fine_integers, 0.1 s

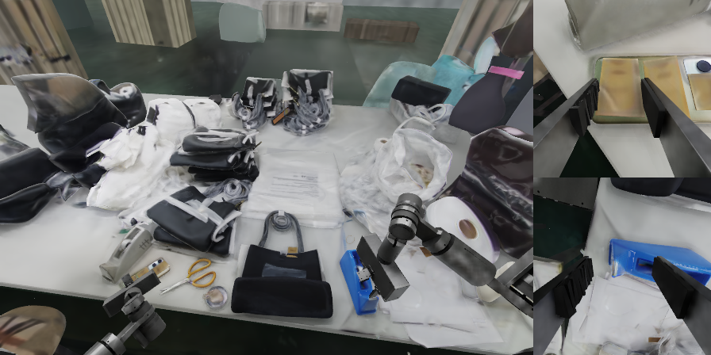R 420 -325 166, 0 0 -100, 97 23 0, 56. L 486 499 19, 50 46 -73, 67 -74 0, 38. Base. Camera 60 -2 966, 73 0 -68, 0 -100 0
42007,-32548,16593,-19452,-24638,-2,5576,48563,49910,1898,-25200,-9665,-9888,3828,0,0,0

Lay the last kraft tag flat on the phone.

42015,-32562,16586,-19450,-24656,-4,5636,48611,49894,1890,-25212,-9670,-9894,5158,-1,0,-2
